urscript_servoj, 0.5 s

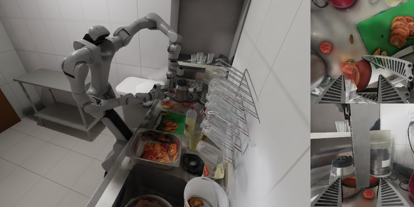R joints -85 3 -42 -103 -13 -14 19, 387 332 213, 50 85 -17, 86 -52 -5, 79. L joints -70 61 155 -110 -129 64 21, 389 339 245, 0 0 -100, -37 -93 0, 73. Camera 656 -802 878, -28 77 -56, 94 34 0
servoj([-1.4774, 0.0571, -0.7296, -1.7895, -0.2188, -0.2425, 0.3373]) # right
rq_move(88) # right
servoj([-1.2291, 1.0703, 2.7060, -1.9152, -2.2566, 1.1253, 0.3750]) # left
rq_move(99) # left

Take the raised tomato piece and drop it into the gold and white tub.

servoj([-1.5430, -0.0028, -0.6279, -1.9031, -0.1881, -0.2557, 0.3372]) # right
rq_move(101) # right
servoj([-1.2805, 1.0898, 2.7413, -1.8752, -2.2378, 1.1702, 0.3415]) # left
rq_move(61) # left
